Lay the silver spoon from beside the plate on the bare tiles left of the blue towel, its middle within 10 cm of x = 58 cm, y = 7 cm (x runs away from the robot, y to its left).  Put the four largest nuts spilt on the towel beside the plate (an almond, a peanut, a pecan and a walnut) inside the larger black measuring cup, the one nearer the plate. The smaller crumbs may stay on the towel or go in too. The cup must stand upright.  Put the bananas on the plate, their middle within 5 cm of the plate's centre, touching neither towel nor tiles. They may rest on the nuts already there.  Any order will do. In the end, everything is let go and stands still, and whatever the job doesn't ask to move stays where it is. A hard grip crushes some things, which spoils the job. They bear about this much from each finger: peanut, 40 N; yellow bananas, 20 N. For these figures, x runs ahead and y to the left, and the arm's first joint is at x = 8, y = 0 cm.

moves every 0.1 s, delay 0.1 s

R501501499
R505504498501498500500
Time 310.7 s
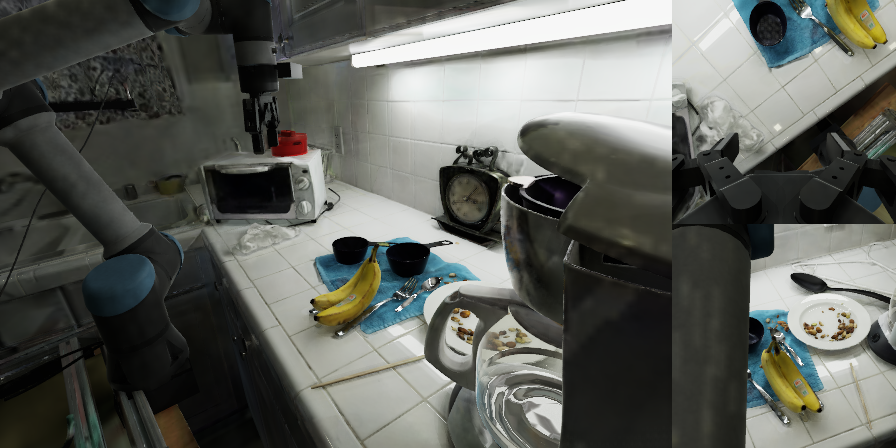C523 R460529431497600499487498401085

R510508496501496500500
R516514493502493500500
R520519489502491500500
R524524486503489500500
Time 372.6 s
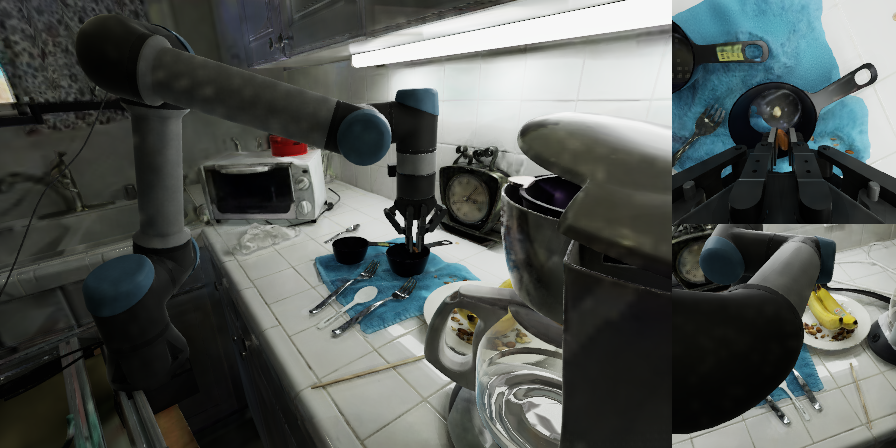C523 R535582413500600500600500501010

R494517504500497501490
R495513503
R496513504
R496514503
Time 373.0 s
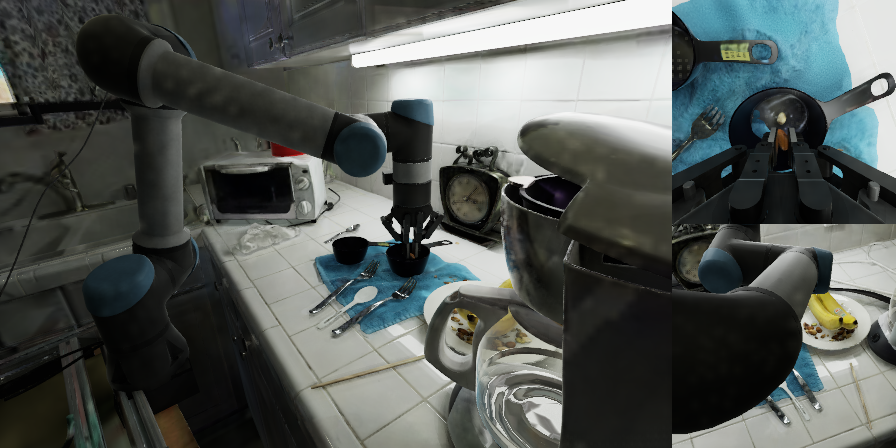C523 R533586414500600500600500506010

R496515503
R497510502
R498507502
R498506502500499501520
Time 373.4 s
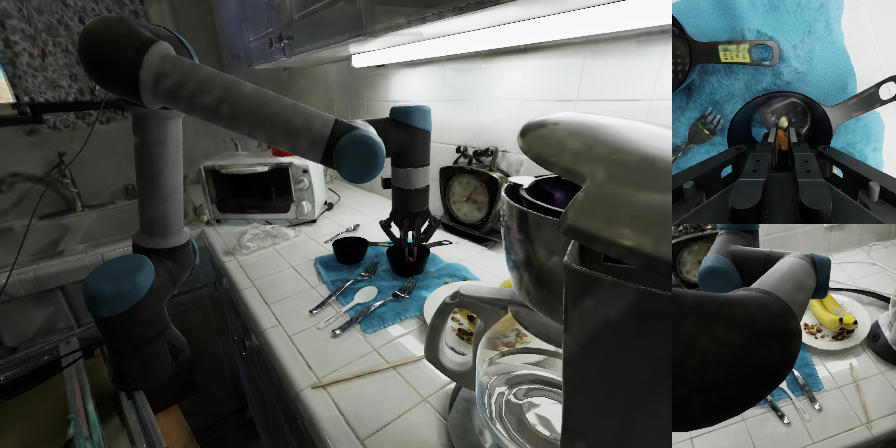C523 R533588415501600500600499506010

R498506501500499501520
R498500501500500501520
R498494501500500501510
R498487501
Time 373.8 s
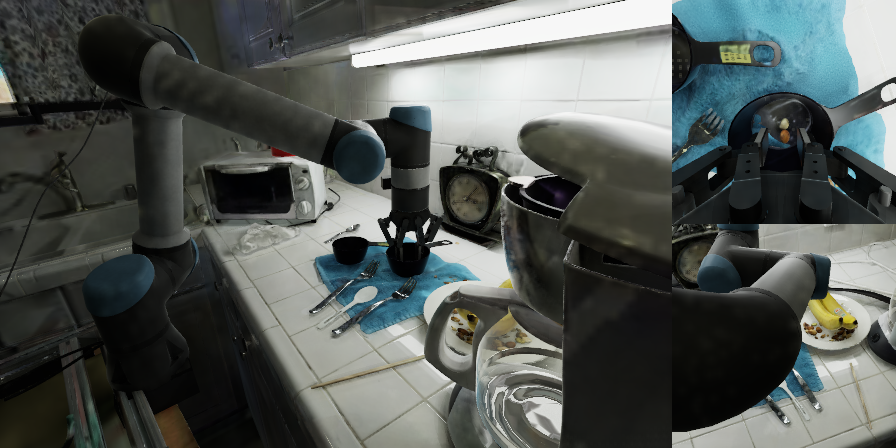C523 R533588415500600500600500506030

R499485501
R500484500
R500483500
R500486500
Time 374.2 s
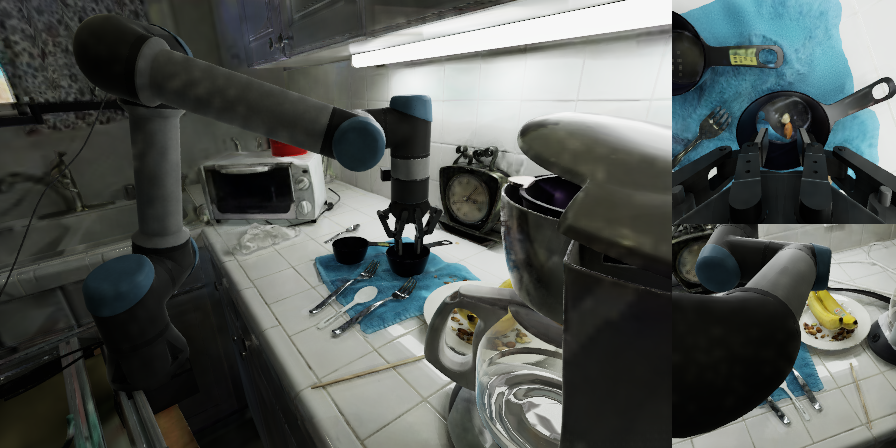C523 R532583415499600500600501506030

R500492500
R501497500
R501498500
hold
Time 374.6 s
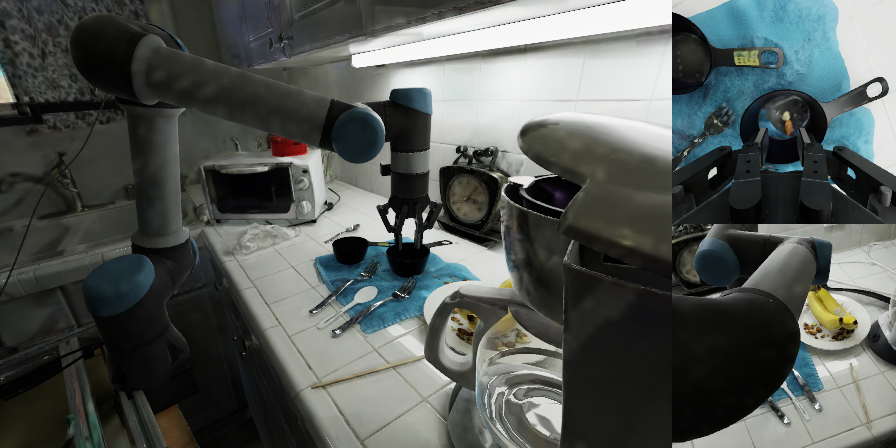C523 R532581415499600500600501506030

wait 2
R516499483
R544499448
R554500431
R536502451
R510502483
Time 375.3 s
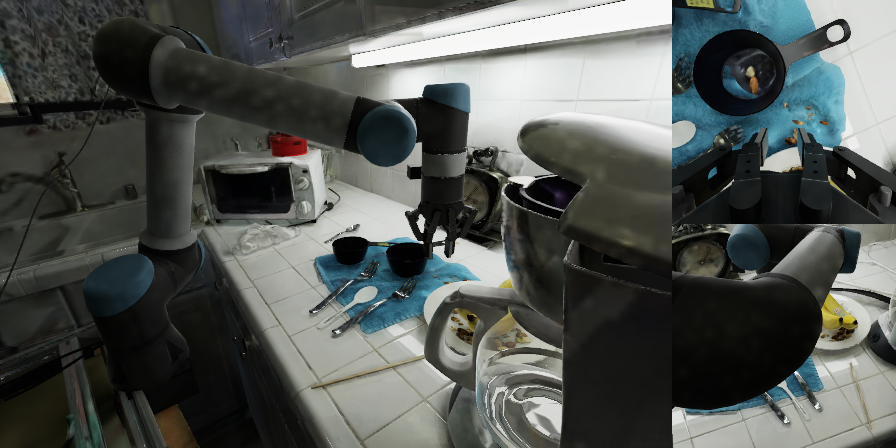C523 R546580400500600500600500506030

R500502499
R500502499
R500502500
R500502500
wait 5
R501506500
R501512500
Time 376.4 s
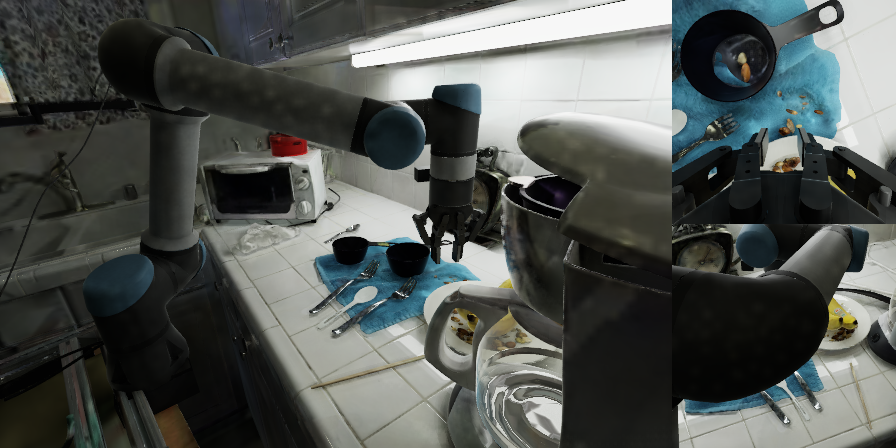C523 R547581398500600500600500506030

R501517500
R501518500
R500518500
R500518500
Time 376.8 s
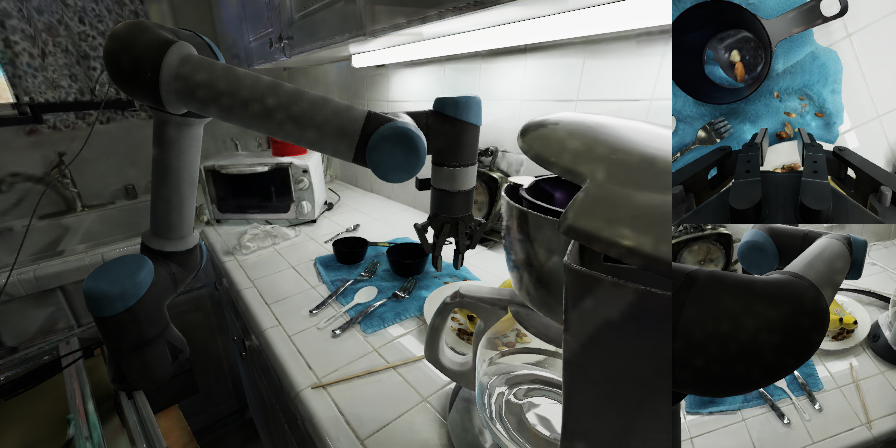C523 R548586397500600500600500506030

R499518500
R499518499
R498513499
R499511498
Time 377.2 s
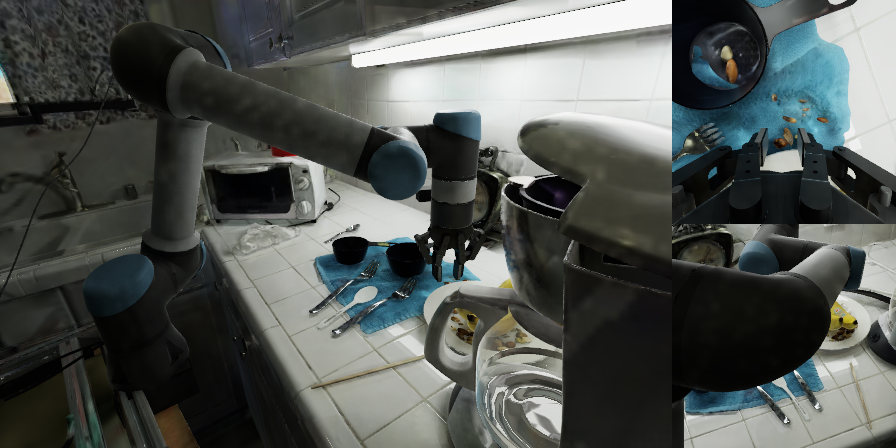C523 R548592397500600500600500506030

R500511497
R500510497
R499507498
R498505499
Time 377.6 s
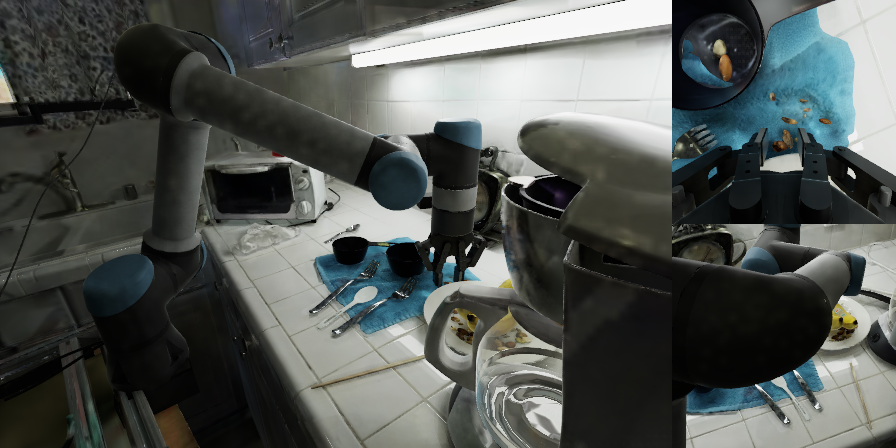C523 R548594397500600500600500506030

R498505499
R498504499
R496502500500503500500
R493502500500505500500
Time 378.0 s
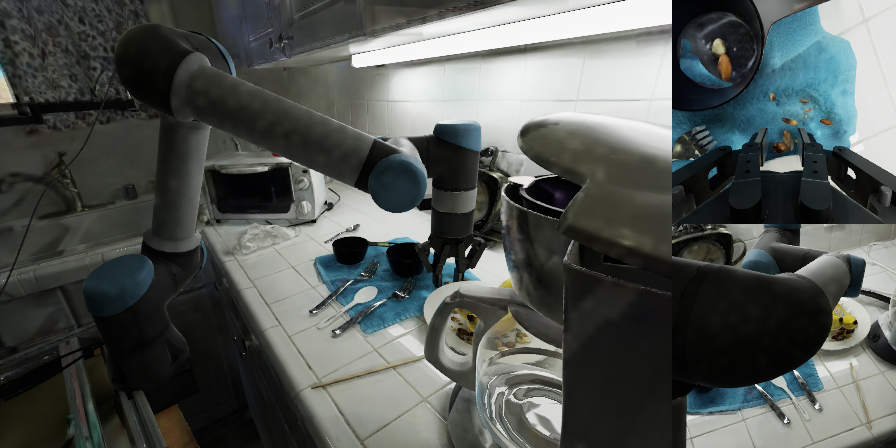C523 R548595397500600500600500506030

R491500501500507500500
R491499501500506500500
R493498501500506500500
R494498501500505500500
